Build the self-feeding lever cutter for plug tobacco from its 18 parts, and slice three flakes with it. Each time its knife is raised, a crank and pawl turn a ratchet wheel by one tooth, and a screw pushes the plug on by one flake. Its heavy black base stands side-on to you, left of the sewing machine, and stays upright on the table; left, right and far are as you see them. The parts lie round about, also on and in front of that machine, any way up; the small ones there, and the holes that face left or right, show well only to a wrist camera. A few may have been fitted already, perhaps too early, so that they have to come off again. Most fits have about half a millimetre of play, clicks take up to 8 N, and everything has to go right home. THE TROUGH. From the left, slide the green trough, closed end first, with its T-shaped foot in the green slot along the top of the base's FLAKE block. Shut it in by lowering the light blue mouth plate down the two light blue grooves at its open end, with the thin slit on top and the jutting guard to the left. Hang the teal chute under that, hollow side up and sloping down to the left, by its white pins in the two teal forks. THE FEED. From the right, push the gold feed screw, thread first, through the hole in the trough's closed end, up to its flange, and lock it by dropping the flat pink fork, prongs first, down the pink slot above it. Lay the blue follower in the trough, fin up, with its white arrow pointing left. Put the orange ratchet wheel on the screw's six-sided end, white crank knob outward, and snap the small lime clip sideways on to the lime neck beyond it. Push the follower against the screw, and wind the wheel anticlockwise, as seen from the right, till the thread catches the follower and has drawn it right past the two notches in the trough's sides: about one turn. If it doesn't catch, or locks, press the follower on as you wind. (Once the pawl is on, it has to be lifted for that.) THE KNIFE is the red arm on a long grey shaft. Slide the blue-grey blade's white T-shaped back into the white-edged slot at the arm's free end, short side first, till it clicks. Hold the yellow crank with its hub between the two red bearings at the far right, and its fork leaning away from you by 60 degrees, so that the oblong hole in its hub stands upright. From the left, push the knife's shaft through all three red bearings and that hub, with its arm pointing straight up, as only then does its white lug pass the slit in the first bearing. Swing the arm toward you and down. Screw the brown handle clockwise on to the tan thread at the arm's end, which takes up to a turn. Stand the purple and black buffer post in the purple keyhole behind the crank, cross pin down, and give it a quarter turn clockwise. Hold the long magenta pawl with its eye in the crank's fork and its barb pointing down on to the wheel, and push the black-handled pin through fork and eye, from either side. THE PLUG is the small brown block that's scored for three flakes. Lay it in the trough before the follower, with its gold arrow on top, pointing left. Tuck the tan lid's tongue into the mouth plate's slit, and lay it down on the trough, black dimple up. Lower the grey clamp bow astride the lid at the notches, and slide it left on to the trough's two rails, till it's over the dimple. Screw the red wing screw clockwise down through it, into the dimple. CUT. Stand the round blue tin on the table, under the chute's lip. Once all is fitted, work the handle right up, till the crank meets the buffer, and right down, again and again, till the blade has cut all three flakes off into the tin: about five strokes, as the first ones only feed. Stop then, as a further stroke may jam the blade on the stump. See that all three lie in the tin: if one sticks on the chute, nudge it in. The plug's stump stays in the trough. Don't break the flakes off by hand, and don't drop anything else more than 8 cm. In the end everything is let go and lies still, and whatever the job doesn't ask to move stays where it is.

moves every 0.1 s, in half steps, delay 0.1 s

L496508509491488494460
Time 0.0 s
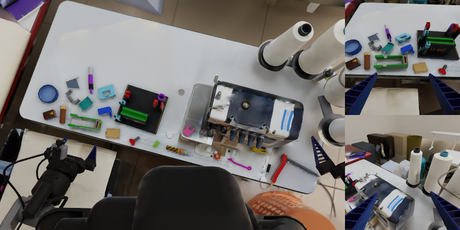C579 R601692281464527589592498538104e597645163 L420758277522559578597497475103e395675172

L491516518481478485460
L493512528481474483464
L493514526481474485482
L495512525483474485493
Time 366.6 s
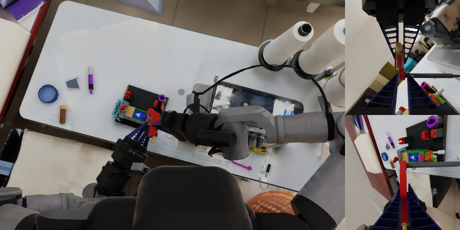C579 R483732288430568523559573464012e596661270 L481736289558493581558574465019e391698224

R499506504502500500490
R498506502
R501508504502500500490
R501506506
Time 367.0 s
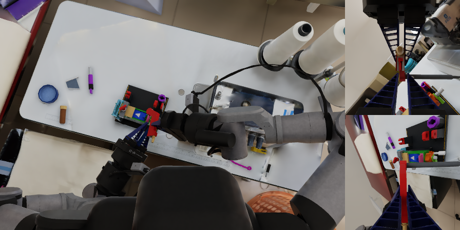C579 R483733288430567524559573465012e596662271 L481736289558493581558574465019e391698224

R499506504
R499506504502500500490
R501506504
R503504504
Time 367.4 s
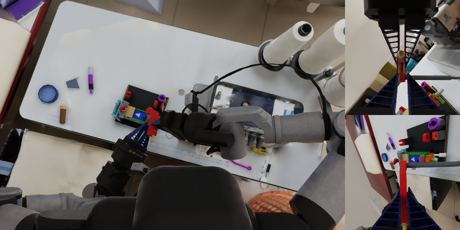C579 R482734289430567524559573466012e596662271 L481736289558493581558574465019e391698224

hold
hold
hold
L508500513500500498500
L515498524
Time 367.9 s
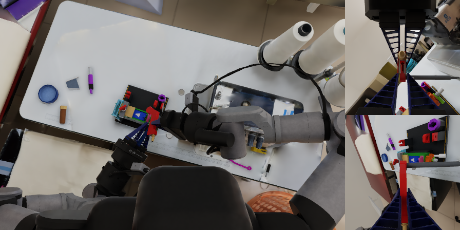C579 R483734289430567524559574466012e596663271 L481736290558493581559573465019e392698224

L515498526
L510500522
L510500519
L509500515500498500500
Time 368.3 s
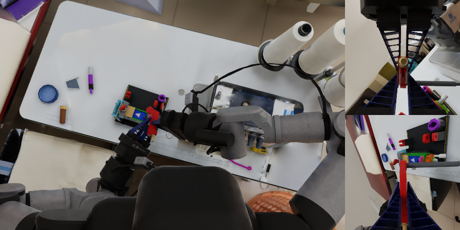C579 R483734289430567524559574466012e596663271 L484735294558492581559573465019e393700226

L506500511
L506502509
L506502509
L506502509
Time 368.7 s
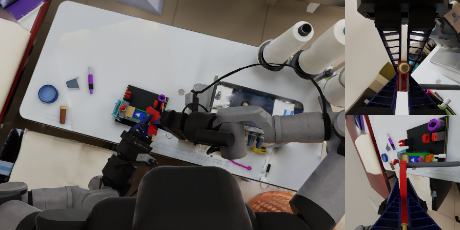C579 R483734289430567524559574466012e596663271 L485735296557492582559573466019e394700227

L506502511
L506502511
L503502506500500500481
L500502502500500500481
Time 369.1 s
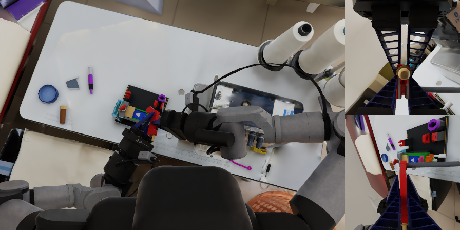C579 R483734289430567524559574466012e596663271 L486735297557492582559573466012e395701228

L500500502500500500489
L500500502500500500489
L500500502500500500489
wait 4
R500500498500498500514
R500500498500498500510
R500500500500500500507
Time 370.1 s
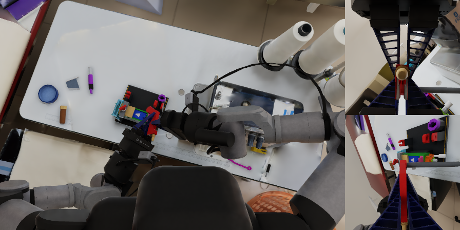C579 R483735289430567524559573466021e596663271 L486735298557492582559573466012e395701228

hold
hold
hold
R508490499
R515482495
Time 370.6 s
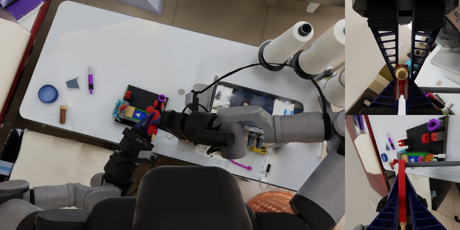C579 R484734289430567524559573466021e597661270 L486735298557492582559573466012e395701228

R519478492
R517482493
R517482495
R519482492
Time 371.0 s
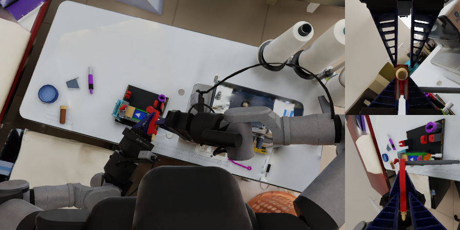C579 R487730288430567524559573466021e600657268 L486735298557492582559573466012e395701228

R521482492
R519484492
R513492495496504499540 L496506511495496497490
R509498496491510498540 L491510520493492495490
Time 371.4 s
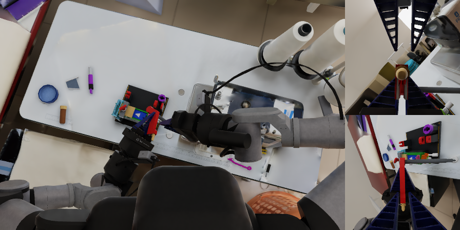C579 R491727287431568524559573465034e603653266 L486736298556493582560572465012e395701228

R509500496491512496539 L489510527491490496490
R509502496491512498520 L487510527491488496490
R509502496491512498508 L491508526491490496490
R506502499493506497500 L495506515495494497490
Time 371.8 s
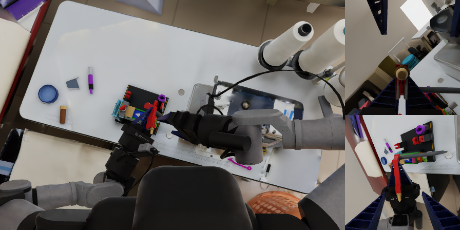C579 R493727287435571526557569455073e603653265 L483738304549497587565567465012e396703228

R506500499496506499500 L494506513495494497490
R508502501493508497500 L489512518491492498490
R509502496491510498500 L484514523489492498490
R508500499493510497500 L486514521491494498490
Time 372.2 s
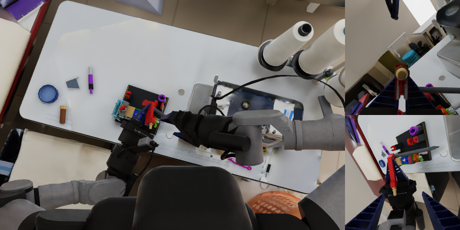C579 R495728286437573526555565448073e603653265 L481741307545501589568564465012e397703228

R510500498493510497500 L486514521491492498490
R507502497491510498500 L488514521492492499490
R507502497493508497500 L487512517492496501490
R507502497493508497500 L484514515492498501490
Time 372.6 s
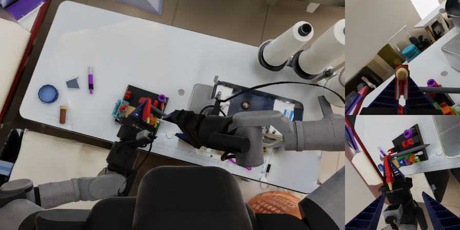C579 R497728286441576526553561441073e604653265 L478744310541506591570561464012e397703229

R506500497493508497500 L481512516493498503490
R506500499493508497500 L481514516493498503490
R506500499494508499500 L481512516493496503490
R506500497496508499500 L481514516493496503490
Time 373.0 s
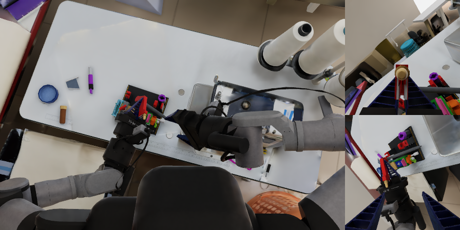C579 R498728286443578526550558435073e604652265 L474748313538513592570561463012e396701229

R507500497495508497500 L482512513493498503490
R506500497496504499500 L486510511494500503490
R506500497494506499500 L486504515494498501490
R508502499493508497500 L481502520490496502490
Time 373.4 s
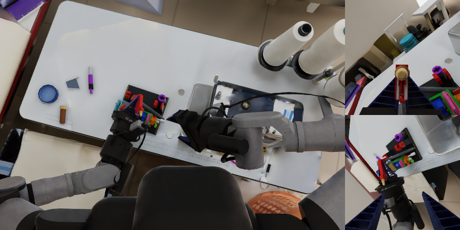C579 R499729285446580526547554430073e604652265 L470750315536519591570560460012e394699231

R508502499493510497500 L480496522490498502490
R508500499494510499500 L482494522490498500490
R507502497493508497500 L480498522490498500490e491486504
R511504496491510498500 L482496522492498499490e491488504
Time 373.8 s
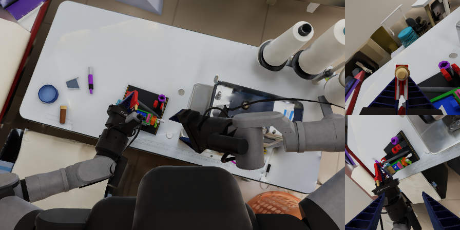C579 R501729285449582525543550424073e604652264 L466751320534526590570557457012e392696233

R506500497494506499500 L484498515494496501490
R507500497496508499500 L487496517492498499490
R510502498493510497500 L481492520489496498490
R511504496491510498500 L478488522489496498490
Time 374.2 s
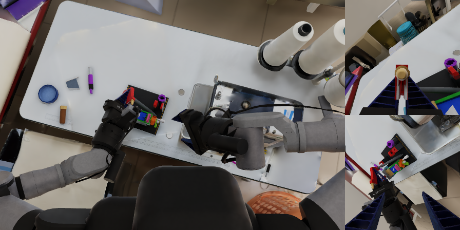C579 R503730283452584524538545419073e604651264 L461751323531533589572554455012e390693234

R512504498491512498500 L484488521489496496490
R514502497491512498500 L482488522491496498490
R509502496493508497500 L487488517494498499490
R511502496493510497500 L484490515491496496490
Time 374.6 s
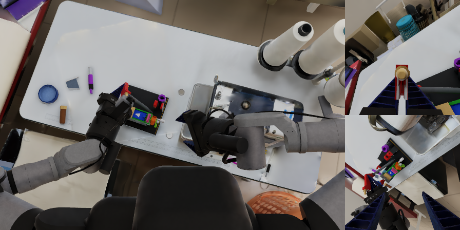C579 R506730283455586523532539414073e604651264 L457750326528539587574549454012e388688238

R513504494491512498500 L483490517487494494490
R515504493489514496500 L479490520487494494490
R515504493487514496500 L481488520487496494490
R509502496494508499500 L488490514491496496490
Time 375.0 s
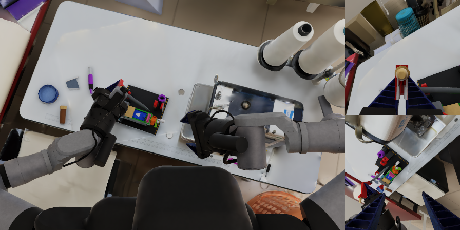C579 R508731281459589520526533409073e605650264 L453750329526547584578542453012e386684240

R512502498494510499500 L488490514493496495490
R515504493491512498500 L482496513489496494490
R517506493489514496500 L475492519487494496490
R517506491489514496500 L475492519487494496490
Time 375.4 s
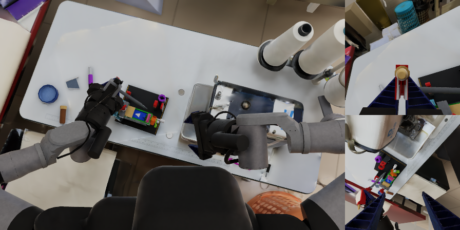C579 R511732280462591517518526405073e605650263 L449749331524554581581534453012e385678243

R513504495493510497500 L482494513491496496490e494484503
R513504494493510497500 L480498512491496498490e496488501
R515504491491512498500 L478502512489494496490
R515504491489512498500 L473498517491494496490
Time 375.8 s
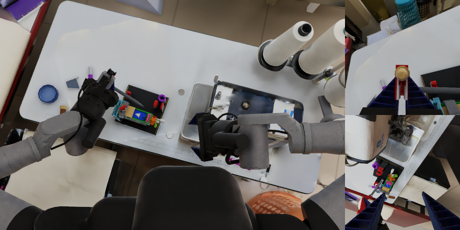C579 R514733279465592515510520402073e606649262 L444750333523560577584528454012e384674244

R517506491489512498500 L475498517491496496490
R517506493491512498500 L474502515489494496490
R511504496493506497500 L484498511493496497490
R509504494493506497500 L483500509494498499490
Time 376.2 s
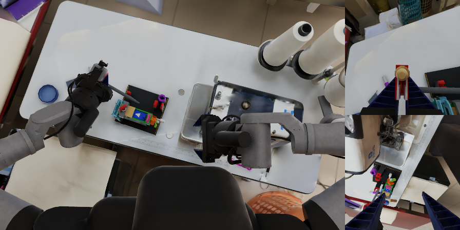C579 R517734277467594511503513401073e607649261 L439750336521564574587522455012e383670246

R513504495493510497500 L479504508491496498490
R515504491493510497500 L472502515491494498490
R515504491493510497500 L474504513489496498490
R514506489491510498500 L472502513489496498490
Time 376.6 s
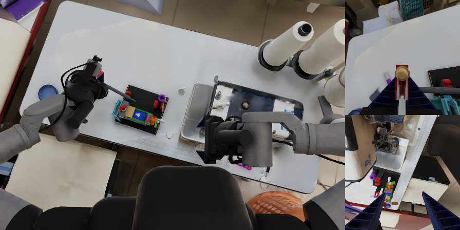C579 R519734276470595509496509400073e607648260 L435752337520570569588517457012e383666248

R516506489491510498500 L472502515491496498490
R511504494493506497500 L484500511
R511506492493506497500 L483502509495496497490
R513506492493508497500 L481506508493496495490
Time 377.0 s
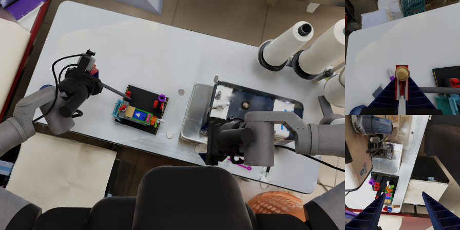C579 R521735274471596506491504400073e608648259 L431753339520573565590513458012e384663250

R514506489493510497500 L472506513491494498490
R514506489493510497500 L472506511491494498490
R516506489491508498500 L474506513493496497490
R516508489491508498500 L474508513491496498490
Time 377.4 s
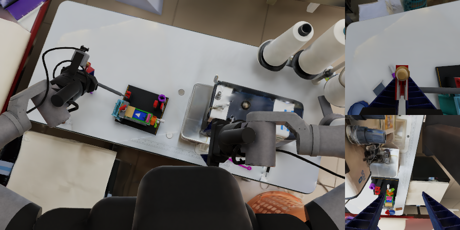C579 R524736273473596504485500401073e609647258 L426755340519577561591509461012e385661252

R513506492493508497500 L478504512494496499490
R514506489493510497500 L488510512496496499490
R516506489493510497500 L493522507491494498490
R516508487491510498500 L493526507491494496490
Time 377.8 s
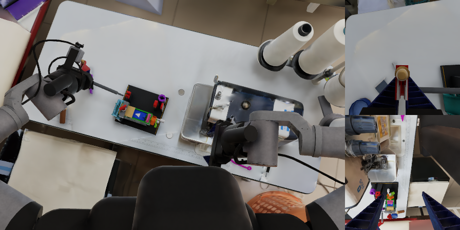C579 R527737271475597501478495403073e610647257 L422759341518581556593505464012e387661255

R516508487491510498500 L492522512493494497490
R518508487493510497500 L492524510491494498490
R518506487493510495500 L494524509491494496490
R512506490493506497500 L491518508493494497490e509520506
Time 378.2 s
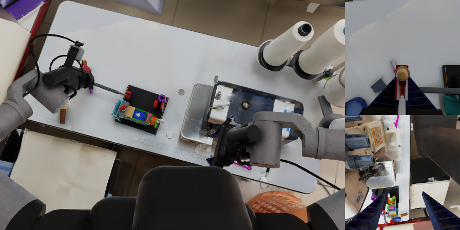C579 R530738269477597498471491405073e611646255 L421764342518584551594500467012e389663258

R516506487491510498500 L495508505e502514500
R521508484489514496500 L499500504
R525510481489514496500 L501498504
R525510481491514496500
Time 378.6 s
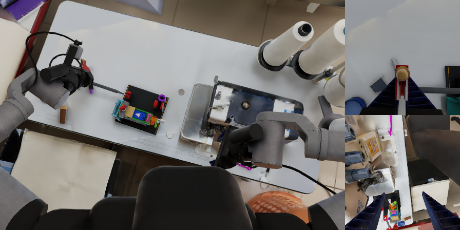C579 R533739266478597493463486408073e612646253 L420765343517585550595499469012e390665259

R518508487493512497500
R517508485491510498500
R521510482491514496500
R523510483491516496500
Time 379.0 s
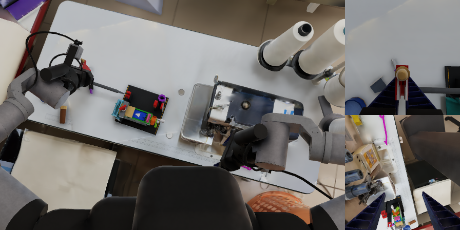C579 R537740263480597491456482412073e613645251 L420765343518585550595499469012e390665259

R523510481491514496500
R521510484493512495500
R521510484493512495500
R523512483493514495500
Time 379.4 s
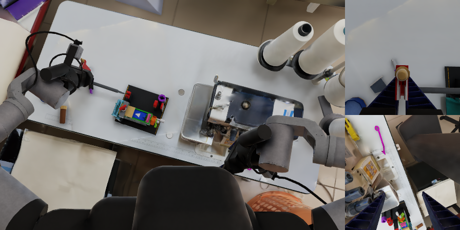C579 R542742260482598487446479419073e615645248 L420765343518584551595499469012e390665259

R525512483493514495500
R523512483493514495500
R521512484493514495500
R522514486495514497500
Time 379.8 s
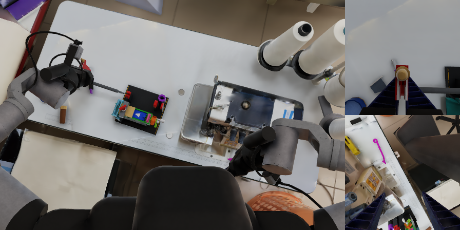C579 R546745257484597484437478426073e616644245 L420765343518584551595499469012e390665259

R524514489497514496500
R526514487497514494500
R524514487497516494500
R522514488497516494500
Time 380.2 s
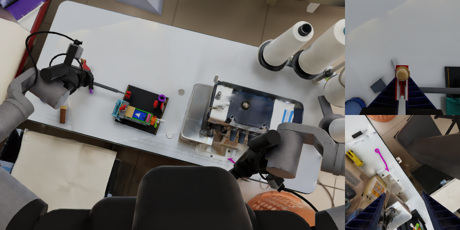C579 R552747256486598485429479433073e617643242 L420765343518584551595499469012e390665259

R522516490497514494500
R523516494499514496500
R526516495501514496500
R528518495501514494500
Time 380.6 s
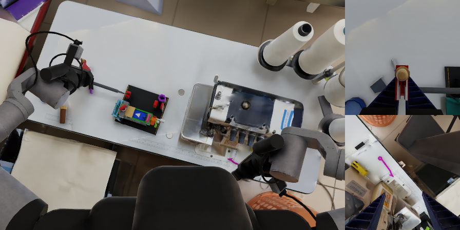C579 R556750255488598486421482441073e618643240 L420765343518584551595499469012e390665259

R525518493499516494500
R515510495500510498500
R514512499502508498500
R517518503502512498500
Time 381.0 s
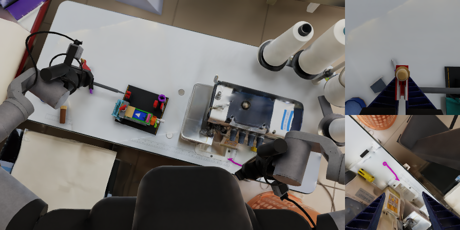C579 R560753255489599488416485447073e619643238 L420765343518584551595499469012e390665259

R520522500501514496500
R523522502503514495500
R520522500504512497500
R518516499502510498500
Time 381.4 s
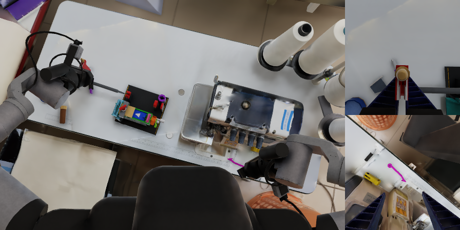C579 R564757256491599492411488455073e619644237 L420765343518584551595499469012e390665259

R518518501502512498500
R517520505504514497500
R519522503504514497500
R517524503504514499500
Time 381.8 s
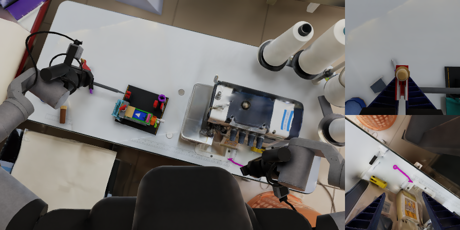C579 R568761257492600495407491464073e620644236 L420765343518584551595499469012e390665259

R519524503504514497500
R514516499502508498500
R512516500502510500500e504514489
R515522503506514499500e505518485
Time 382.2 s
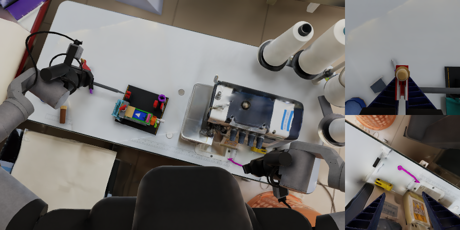C579 R571764258493600499404493471073e620646235 L420765343518584551595499469012e390665259

R515524505506516499500
R513524504506514501500
R513520506506512501500
R513522504504514499500
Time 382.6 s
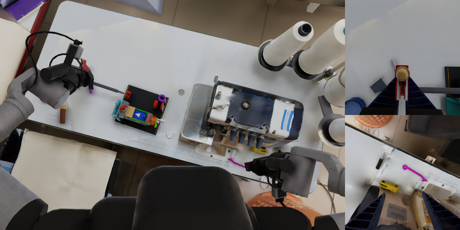C579 R574768260494600504402494480073e621649232 L420765343518584551595499469012e390665259

R514522508506518499500
R516524507508518501500
R516522507506516501500
R511516504504512499500
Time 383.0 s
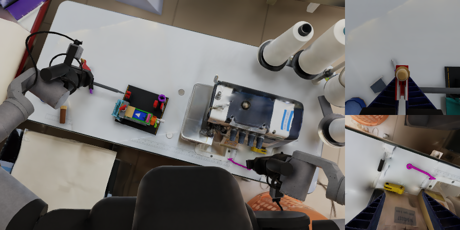C579 R577773262494599510400495492073e622657223 L420765343518584551595499469012e390665259

R509514506506512499500e499532462
R510514508506514501500
R512514508504514501500
R510512508504512501500
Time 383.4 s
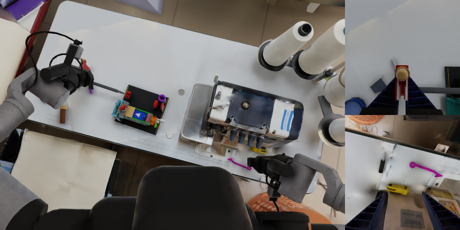C579 R579776264495599514400495500073e622663217 L420765343518584551595499469012e390665259

R507512507504512501500
R507512505504510499500
R507508505502508500500
R505506505502508502500
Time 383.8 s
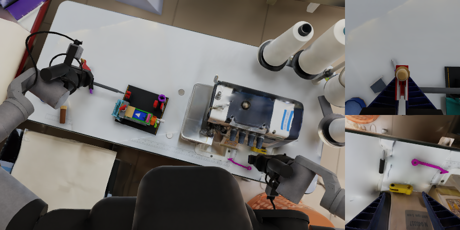C579 R580778265496598517400495507073e621668211 L420765343518584551595499469012e390665259

R503506507502508502500e489530465
R501506506502508502500e487534462
R505504507502508500500
R505502505502506500500
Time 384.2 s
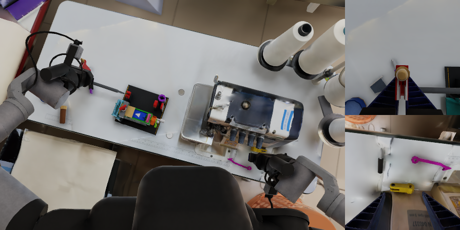C579 R581779266496598519401494512073e619672206 L420765343518584551595499469012e390665259

R503502506e487526474
R501504506502504500500e484532466
R503504506502508500500
R503502506
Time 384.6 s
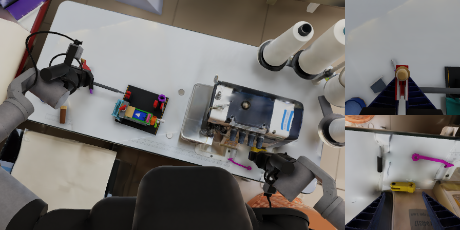C579 R581779268497598521401494515073e616677202 L420765343518584551595499469012e390665259

R503502504500506502500e483526473
R503504504502506502500e477534466
R505504503502506500500
R505502505500504500500
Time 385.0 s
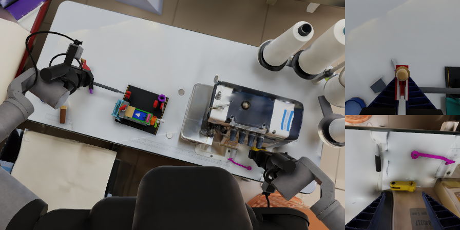C579 R581780268497598522402493518073e613681198 L420765343518584551595499469012e390665259

R503502506500506500500e478528478
R501502508502506500500e472534471
hold
hold
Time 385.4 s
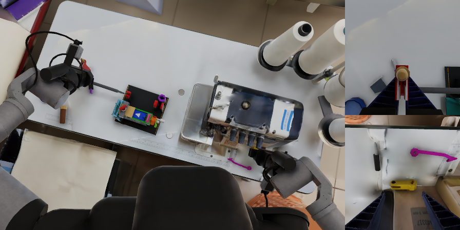C579 R582780270497597522402493521073e611685195 L420765343518584551595499469012e390665259

hold
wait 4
R500508500
R500512500
R496514501500502502500
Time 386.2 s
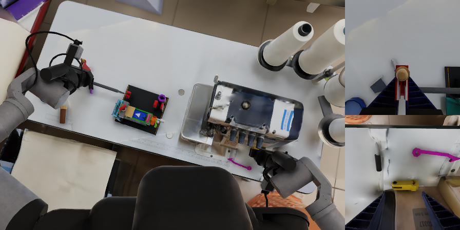C579 R582781269498598522402493521073e609686194 L420765343518584551595499469012e390665259

R494512503e479526488
R494512503e477526486
R498508502
R500506502
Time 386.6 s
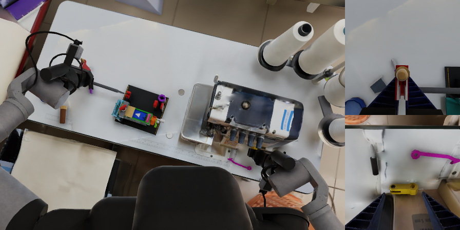C579 R582784270497597522403492522073e607690193 L420765343518584551595499469012e390665259

R499506504
R497508505
R497508505e489514496
R496506503e487514494
